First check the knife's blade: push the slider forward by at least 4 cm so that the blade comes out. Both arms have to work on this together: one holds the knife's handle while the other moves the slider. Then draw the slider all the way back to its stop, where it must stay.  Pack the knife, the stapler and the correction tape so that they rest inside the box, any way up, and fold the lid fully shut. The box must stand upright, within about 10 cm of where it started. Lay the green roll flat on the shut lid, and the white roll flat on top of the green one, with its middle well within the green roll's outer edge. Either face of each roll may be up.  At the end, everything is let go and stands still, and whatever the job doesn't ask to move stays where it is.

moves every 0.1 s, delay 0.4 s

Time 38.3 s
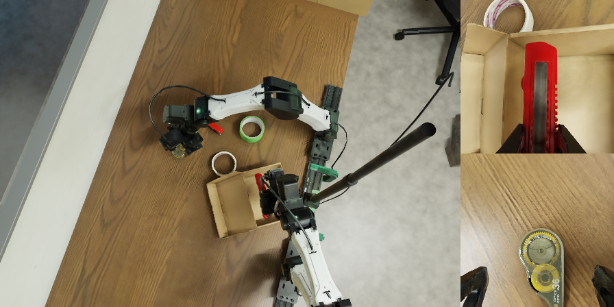C576 R457815334462587468437500577075 L530796291464584540593528523024

L501515501
L501530501498500500490
L502535497496500499490
L501541495494500499490
L501543497496500499490
L501537495496500499490
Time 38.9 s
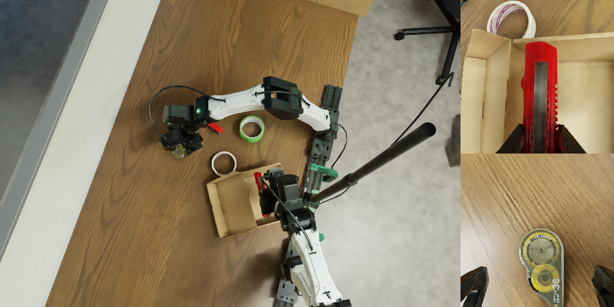C576 R457815334462587468437500577075 L529799292463583543593528525024

L502539493496500499490
L502540496
L502536494496500499490
R494513495 L502533491494500499490
R487525490500502500500 L501527495496500499490
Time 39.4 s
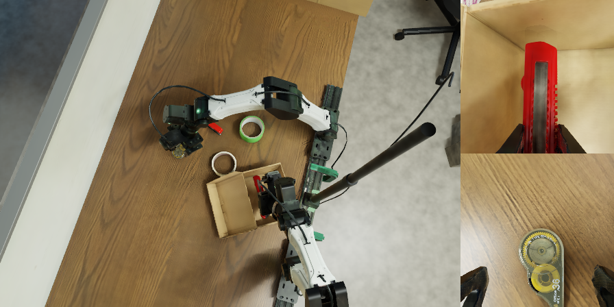C576 R457815334462587468437500577075 L529813292463583542593529525024

R489527491 L501522495497500499490
R497531492500502497500 L502515493496500499490
R500529494501502498500 L501508495
R501521498 L501505497498500499514
R506518499502502496500 L501505497498500500513
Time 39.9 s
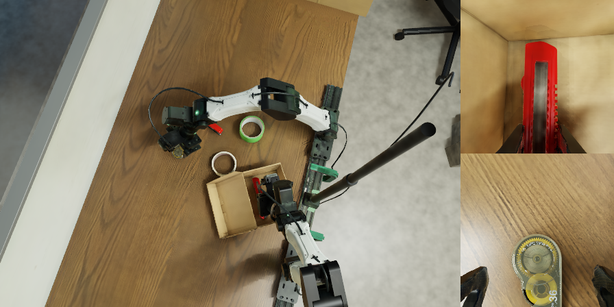C576 R455821333461587468437501578075 L530824292463584541593529524024

R505511500502501497500 L500490501499500500511
R504508500502501498500 L499475504501500500500
R504508500502501498500 L497459511505500501500
R504508500502501498500 L496457519509500502500
R504508500502501498500 L497455516507500501500
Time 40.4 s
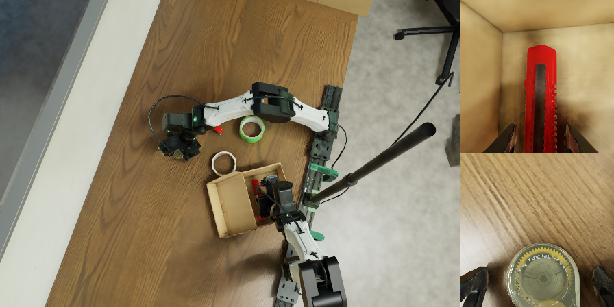C576 R454828331462587467438502578075 L530826291464584539593529524036

R504508499 L498455508504500501500
R504507499 L498448508505500501500
R504507500 L498458510506500501500
R502504501502500499460 L492460507505498500500
R499500503502500500460 L486461500503496499500
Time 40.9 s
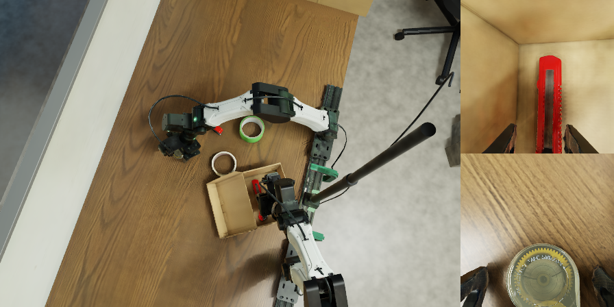C576 R454828331462586467438502579075 L530814291464585538593529524036

R496497508502501501460 L483456500504495499500
R494488508502502502460 L473463500506492497500
R492480506502501503460 L466475497505490494500
R491475506502501504460 L468485495503491493500
R494460503502499505490 L469490496502492492505
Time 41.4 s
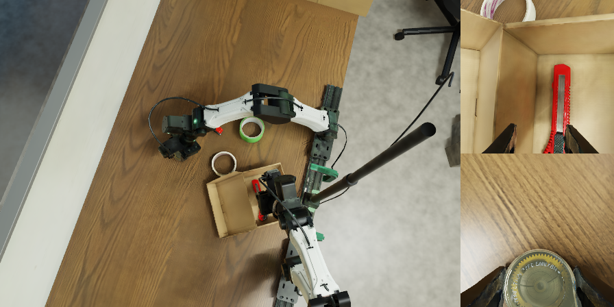C576 R454828329462586467438503578047 L527801291462584538592529527036

R498447500501496506490 L467491496504492492505
R497438499501495508490 L468491497505492493500
R497427495501491511490 L470491497505493494500
R498419491500488514490 L469491498506493494500
R492425492499490515490 L478491501505497496500
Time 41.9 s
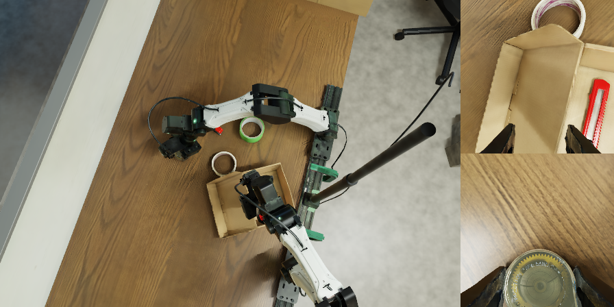C576 R458827330467589469438504578047 L511794287460585533585522548040

R494424490499489516490 L477491501506496496500
R494438492498491513490 L484490504506499498500
R500434489498489512490 L476489502506496498508
R504428487497487513490 L471489500507494497508
R507419484497484514490 L464489498508491496500
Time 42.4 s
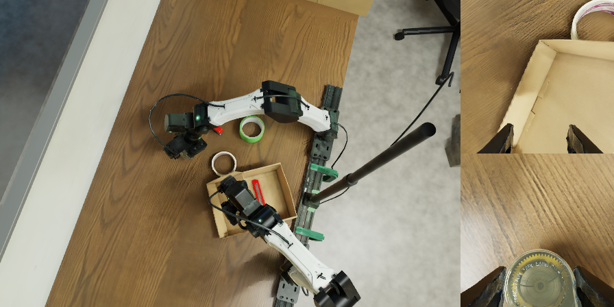C576 R462817329470590469431502573047 L501794284461587530579515560040

R500425487496487515490 L475490500507495497500
R493437490496491515490 L487491504506498499500
R503444489496490513490 L485491503506497498508
R516443485497486510490 L476492500507493497508
R524436481497483511490 L471493497508490496500
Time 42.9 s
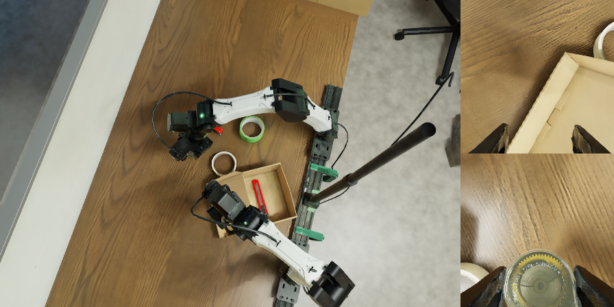C576 R468807326475591467423501564047 L490794281461588529572509569047

R529440478496482512490 L480494500507494497500
R533449477496482511490 L489492503506497498500
R538459477496482508490 L494491505506500499500
R527466483496486507490 L494491505505500500500
R527469483496486508490 L495492505504500500500
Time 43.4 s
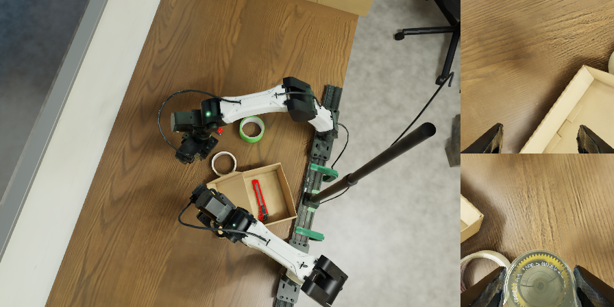C576 R475796321475590464414497551047 L483794279462588528565504576055

R531471481495486509490 L495492505504501500500
R537471476495484509490 L496493504503501500500
R524469481494488510490 L498496502
R524470482494488510490
R528473481494487509490
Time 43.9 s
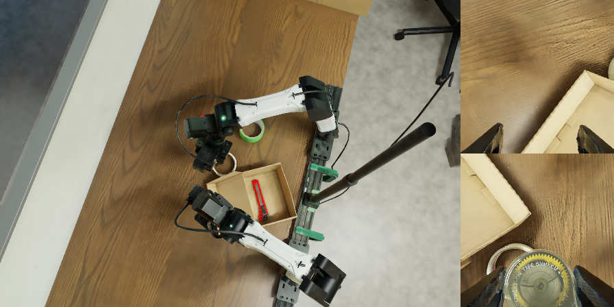C576 R487793315481590462407496536047 L482793279462587530564502577055

R537474476495485509490
R524472481494488509490
R524475482494488509490
R527480482494488508490
R537484477494485508490
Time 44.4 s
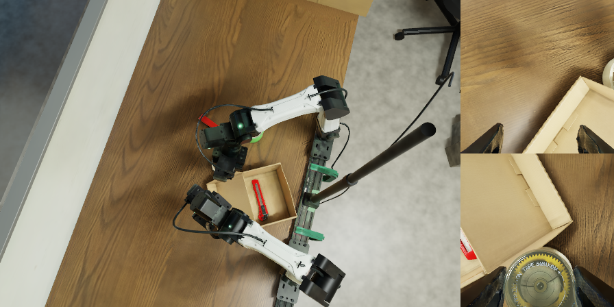C576 R500792308486590459402494521047 L481792280462587532565500576055

R524480483493489508490
R524482483493489508490
R525487482493488507490
R532490480494486506490
R523487483493489506490
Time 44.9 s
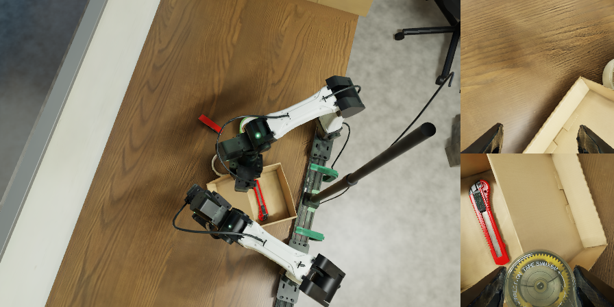C576 R513793301490590457401491505047 L481792280462587533565500576055

R518486485493491507490
R514485486492492507490
R514486487493492506490
R511485489493493505490
R509484489493494505490
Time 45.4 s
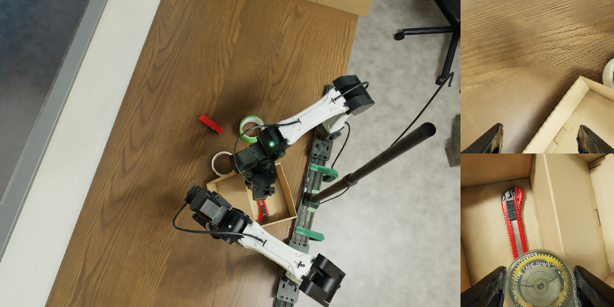C576 R524797294494589455401488490047 L481792280462587532565500576055

R507482490493495505490
R507482490493495505490
R506482491493495505490
R506482491493495505490
R504482492493496505490
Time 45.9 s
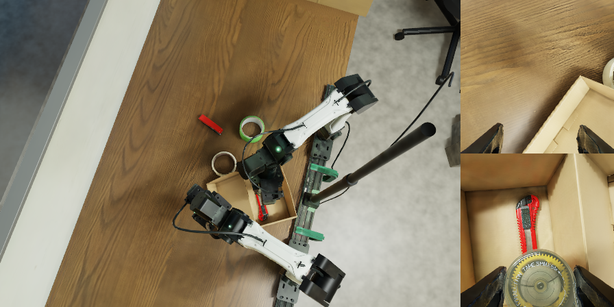C576 R529800291496589454402487483047 L481792280462587532565500576055

R502480493492497505490
R500480494493498505490
R499479495493498505490
R499479495493498504490
R498479495493498504490
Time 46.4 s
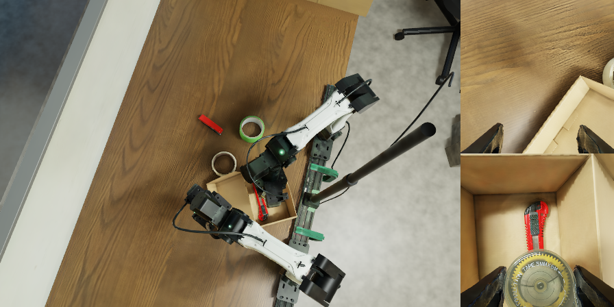C576 R532801290497589454403486480047 L481792280462587532565500576055

R498479495493498504490
R498481495494499504490
R498487496495499502490
R497492497497500501490
R497495498
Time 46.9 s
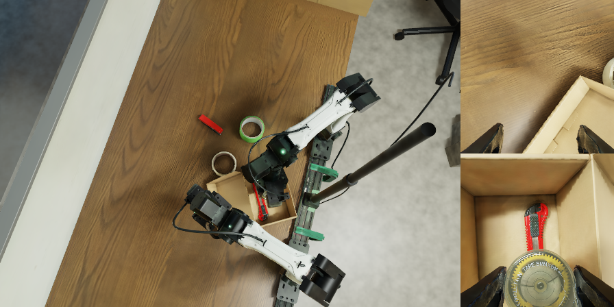C576 R532799290496588452403484479047 L481792280462587532565500576055

R497496498
R496496499
R497497499
R498498500
hold
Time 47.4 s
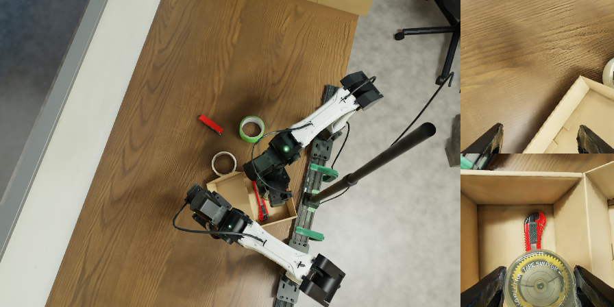C576 R533796289496586449404482478047 L481792280462587532565500576055

hold
R499514503501499499490
R499529506503497497490
R503537508504497495490
R510552510506495491490
R514558509506494491490
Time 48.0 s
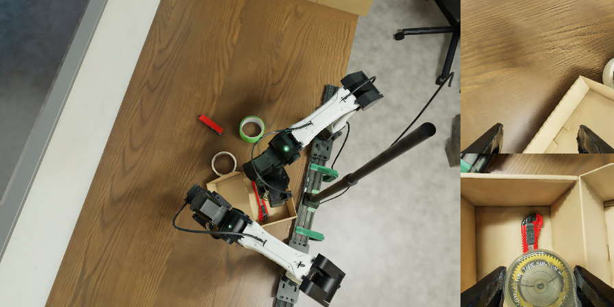C576 R531795288494585447404480479047 L481792280462587532565500576055

R514548508505495492490
R515549509505496493490
R513551507504498494490
R514546509504498493490
R517543511505499492490
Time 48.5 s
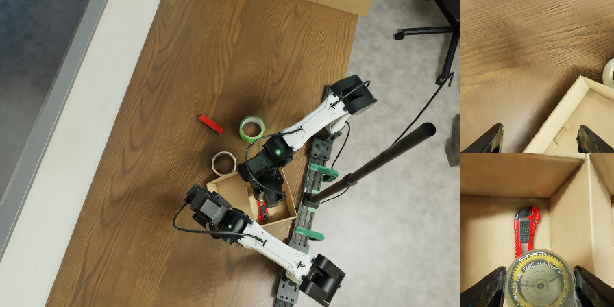C576 R530806289496585448405481475047 L481792280462587532565500576055

R514537508504499494490
R514531508504499494490
R516526509505499493490
R515519508504499494514
R514518508504499494513
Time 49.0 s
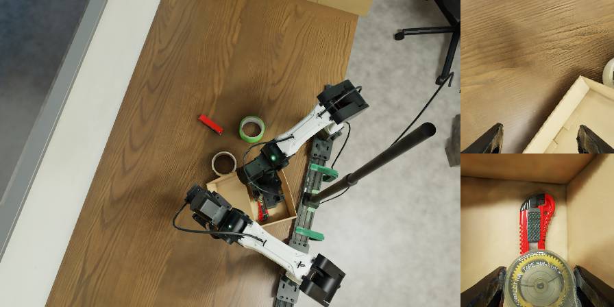C576 R529817289498586448406481473047 L481792280462587532565500576055

R511503506503499496511
R508488504502500497500
R502472500500500500500
R494466495497500504500
R492458494496500505500
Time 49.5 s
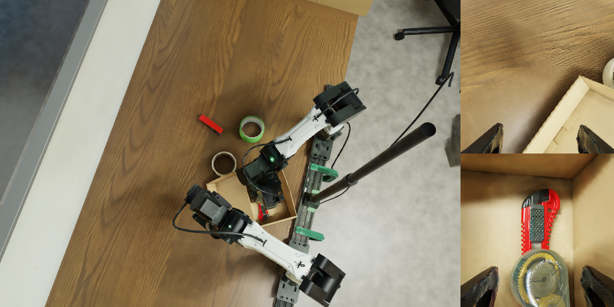C576 R530820289499586449405483472059 L481792280462587532565500576055

R498458498
R499454498
R496460497498500503500
R500471505498504501500 L502504514
R506481514500509498500 L504507529
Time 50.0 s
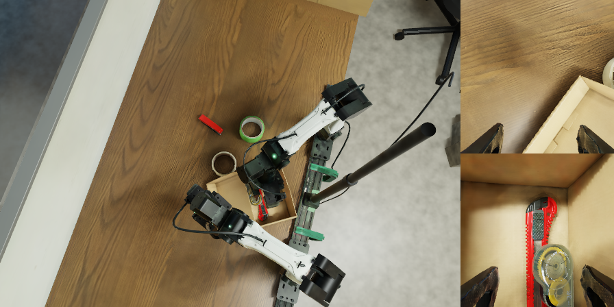C576 R531811290501587450405485472059 L481792280462587532565500576055

R509483521500513497500 L505510540
R507489515500510497500 L503506530
R508497517501512496500 L501506529501497501500
R509504520502514495500 L500506534502496501500
R509504524502517495500 L502509543502497501500
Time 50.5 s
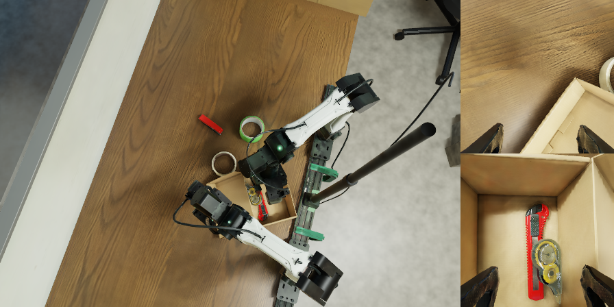C576 R532798292498586449404484476059 L482793285463587532566500575055

R507503520502514496500 L503508531501497500500
R507506520502514495500 L502507530501496501500
R507508522502515495500 L501506535501496501500
R508508525502517495500 L502509544501496501500
R507506520502514496500 L502508532501496501500
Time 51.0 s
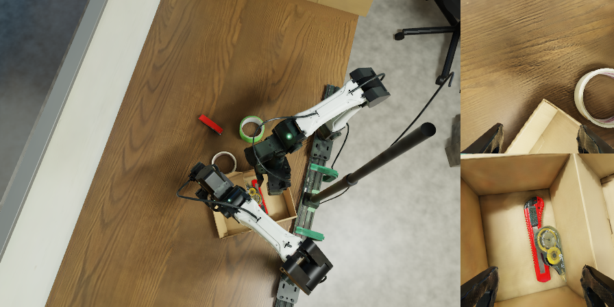C576 R533794298490585447402484493059 L484798300464587533567499574055

R507507523502516495494 L502508531501496501500
R508509528501519495494 L501507535501496502500
R508509525501517495500 L502506532501497502500
R508508526501519495500 L504509533501497501500
R509509529501522494500 L502509535501496501500
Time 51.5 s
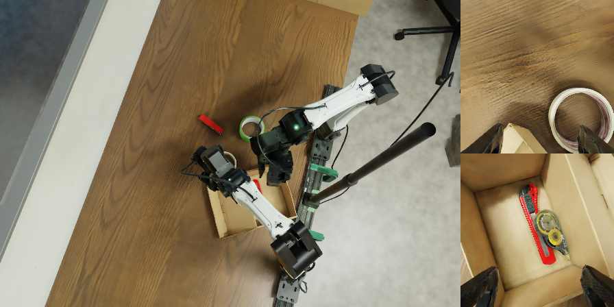C576 R534793304484584448401487509056 L484801313464588532566499575055

R510510535500525494500 L503509541501497501500
R510509536500527495500 L505512541500497500500
R510509536499527495494 L506512536500497500500
R510510535499527494494 L505511532500497500500
R509511535499527494495 L506510529500497501500
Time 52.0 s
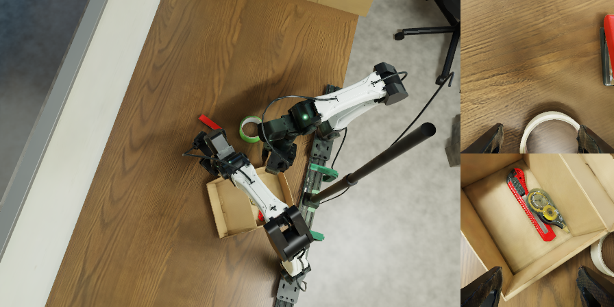C576 R536793313475583451405489530054 L484804326463587533565499576055

R509511535499526494500 L505510530500497501500
R510512535498526495500 L506510528499497501500
R510512534498526495500 L506511525499497500500
R510513533498526495500 L505510522
R510514532498525495500 L505509520
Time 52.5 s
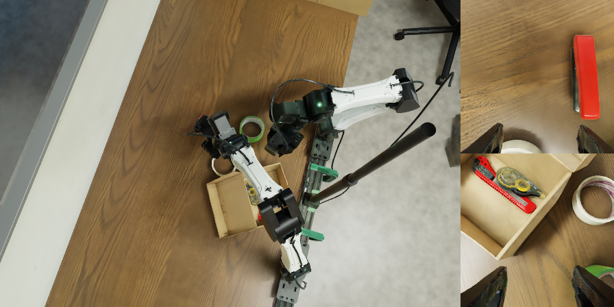C576 R538793326461582459421493561047 L485807341462586533565499576055

R509513522498518495500 L505507514
R509513520498516496494 L505508512
R509513519498515496494 L504508511
R509514518498514496500 L504508511
R508512512498510496500 L505508509
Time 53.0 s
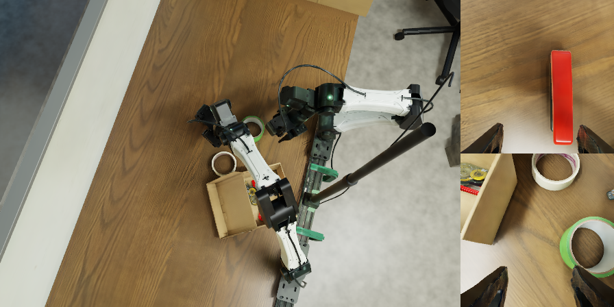C576 R540794340448581472447496585046 L486810350462587533564499577055

R508512509498509496495 L505508508499498501500
R508512507497508496495 L504507507
R508512507497508496500 L503508507
R507512507497508496500 L503508506
R507512506497508497500 L503508506499498500500
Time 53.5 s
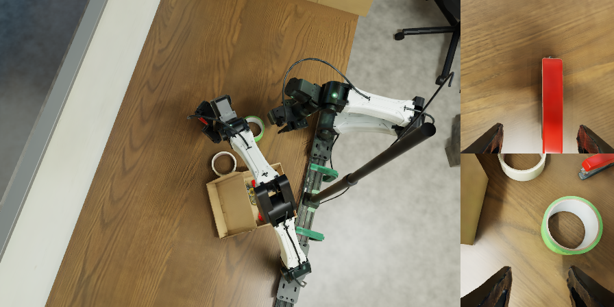C576 R541794347443580480462496592038 L485810354462586533563499578055

R507512506497508497500 L503508506
R506511504497505497500 L504507505
R505510501497503496500 L504507503
R505509499498501496500 L505507502
R505510498498501496500 L505507502
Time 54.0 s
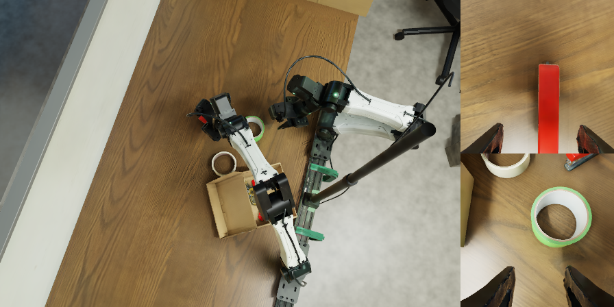C576 R542795350442580484470497595036 L484811355461586532562499578055

R505510498498501496500 L505507502
R505510498498501496500 L505507502
R504508498498501497500 L505506502
R503505499 L503504501
R502503500
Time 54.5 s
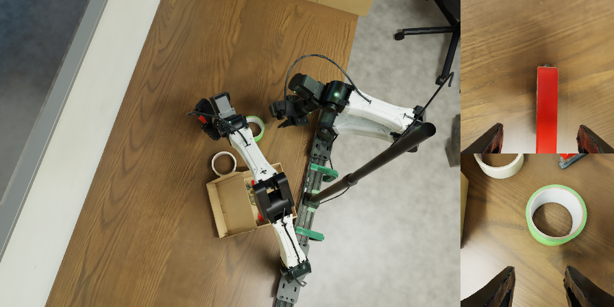C576 R542796352441580485473498596036 L484811356461586532562498578055

hold
hold
hold
hold
L499515500499500499500
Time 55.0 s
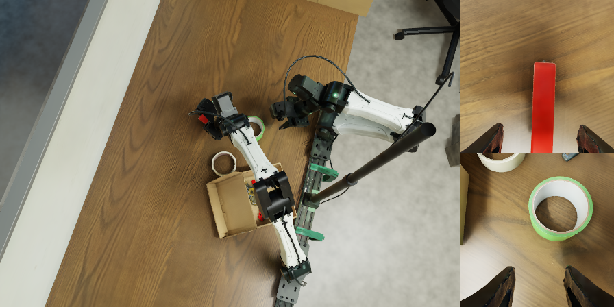C576 R543798351443581484474500596036 L485813356461587531561499579055

L497530499497500499500
L497537499497501499500
L496537497497500499500
L494533495
L495523493
L498517492497500499500
L500512493497501499500
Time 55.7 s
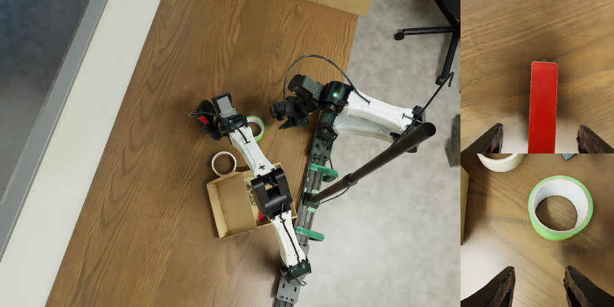C576 R543798351443581484474501597036 L485821358461587530561500579055

L499509493
L499509493498501499460
L499509494498501499460
L497491499501501500466
L494474504503500502479
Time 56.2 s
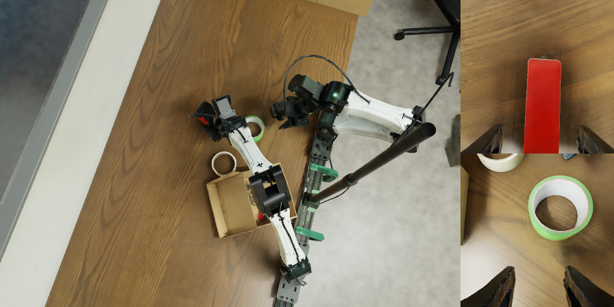C576 R543798351443581484474501597036 L484824358461587530561500579055

L499455501504503501479
L503436499504505501480
L513423493505511500490
L509426501509509501490
L516423496509512500490
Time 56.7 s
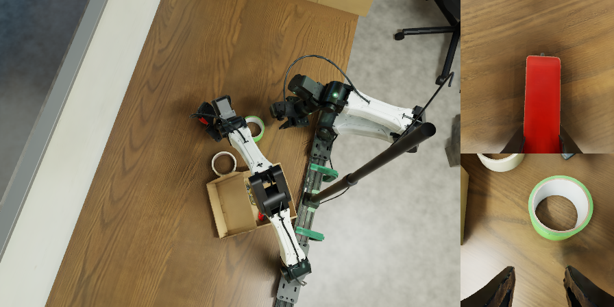C576 R543798351443581484474501597036 L485825357462588528562501579020

L528432484505516498490
L540437474503521496490
L541445473505521497490
L540455474507519498490
L538466474506518497490
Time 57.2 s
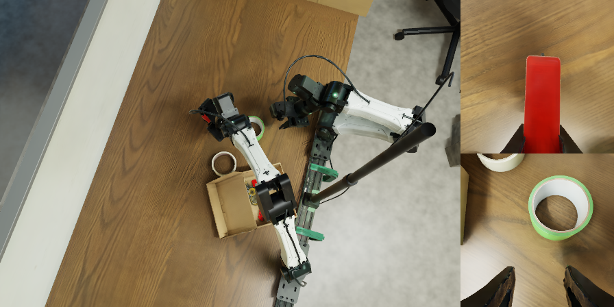C576 R543798351443581484474501597036 L490808351467590531570501571020

L528475484505514498490
L529478484506513498490
L532480480506513498490
L537479474506514498490
L529476485507512499490
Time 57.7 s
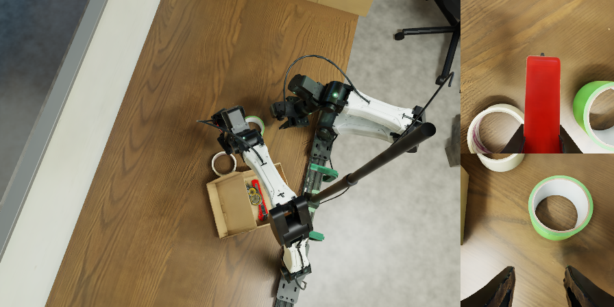C576 R543798351443581484474501597036 L501798339477591535581498558020

L530477485507513498490
L532481480506514498490
L537484474506515497490
L530481484507512498490
L530481484507513498490
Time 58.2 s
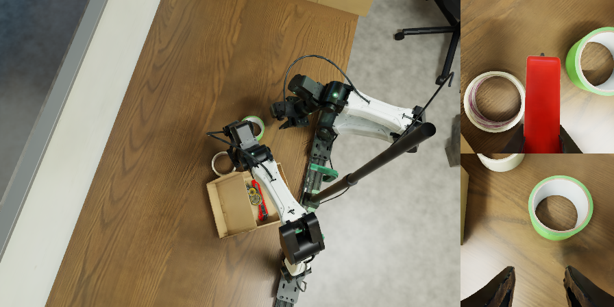C576 R543798351443581484474501597036 L511797328485592537588496547020

L532484480506514498490
L536485473505515497490
L529484482505512498490
L529486480505512497490
L531489476504513497490
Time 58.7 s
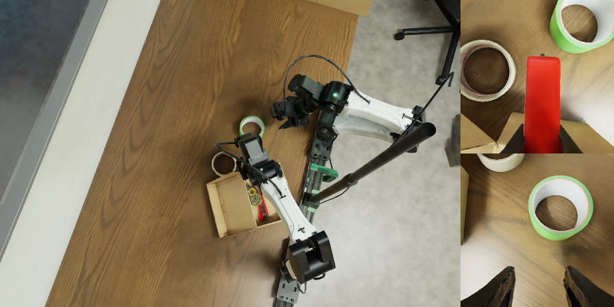C576 R543798351443581484474501597036 L520797317491592538593493537020

L533490472504514496490
L528487480505513497490
L525487484505512497490
L524488486505511497490
L523488488505510497490
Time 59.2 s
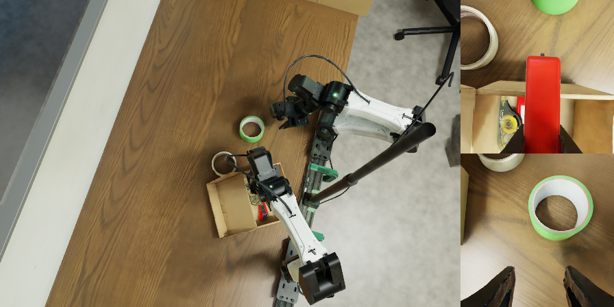C576 R543798351443581484474501597036 L530796305499592538596491525020

L520488490505509498490
L518489492504508498490
L517490493504507498490
L516491494504507497490
L516491494504507497490
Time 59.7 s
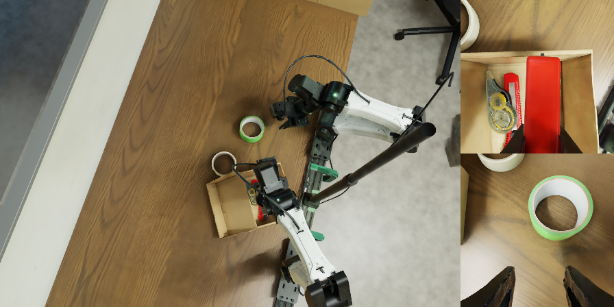C576 R543798351443581484474501597036 L535795298504592539598489516020

L516491494504507497490
L515490495504506498490
L513491497504505498490
L511491499504504498490
L510492499504503497490
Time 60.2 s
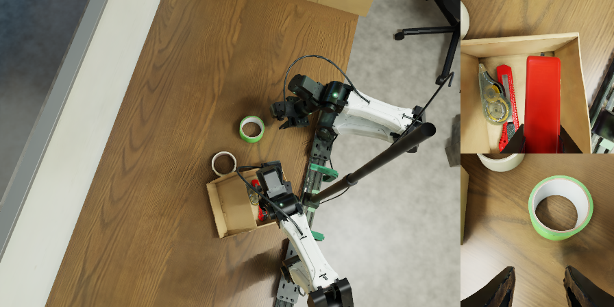C576 R543798351443581484474501597036 L538794295506592539599489512020

L510492499504503497490
L510492500504503498490
L508493500504503498490
L505496500502502498490
L503499500
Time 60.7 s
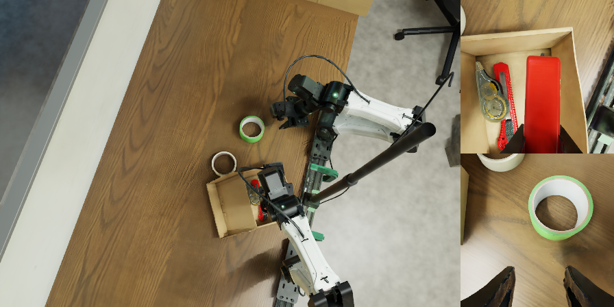C576 R543798351443581484474501597036 L539794294507592539599488510020

hold
hold
hold
hold
L491509496505498504490
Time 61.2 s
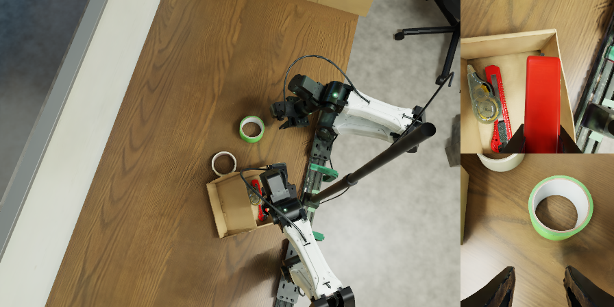C576 R543798351443581484474501597036 L542792294510590542599486506020

L483517492510496507490
L485529491507496506490
L490535494502497503490
L495532497
L495535497
L495538498
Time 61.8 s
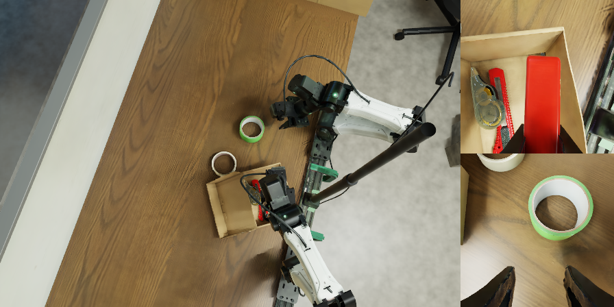C576 R543798351443581484474501597036 L540796293506587548599489507020

L496530497
L496532495497498500490
L495534500
L496536497
L497533494497498500490
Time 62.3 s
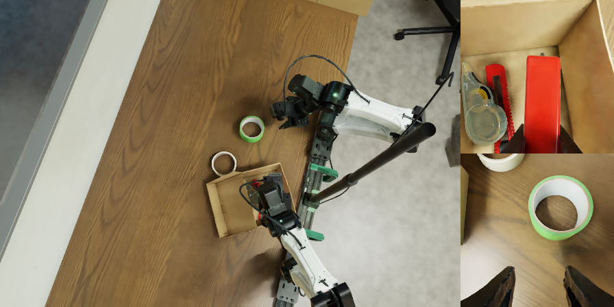C576 R543798351443581484474501597036 L539812292505587549599490507020

L496519497
L495509498
L495503499499498501514
L495502500499498501513
L493487503501498502511
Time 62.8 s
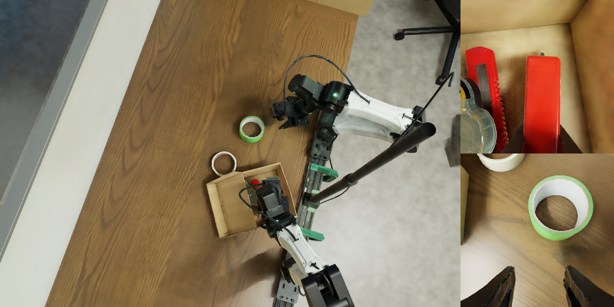C576 R543798351443581484474501597036 L539823292505587549599490507020

L492472506502498502500
L489457511505498504500
L487456518508499505500
R498499490 L489456513506499504500
R496499481500499500500 L492456506503499503500
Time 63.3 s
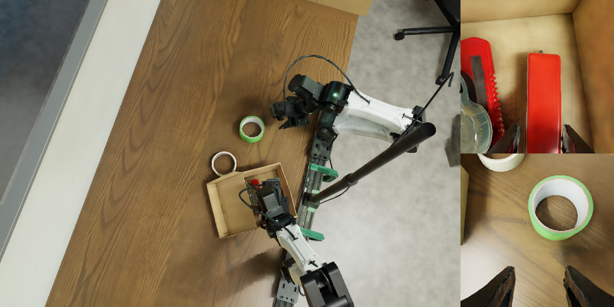C576 R543798351443581484474501597036 L540823289507588546599488508032

R494498477 L492449507504499503500
R495498486500504500500 L492456509505499503500
R494497489500507500500 L489458503506497503500
R492495488501508501500 L487459494506496503500
R491493484500507501500 L485453492507496503500
